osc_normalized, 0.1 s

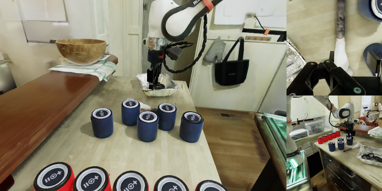R 620 -4 155, 2 -2 -100, -9 100 -2, 57. Camera 372 624 440, 38 -80 -45, -89 -45 4

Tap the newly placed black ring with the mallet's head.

[0.024, -0.006, -0.037, 0.001, 0.003, 0.005, -0.32]
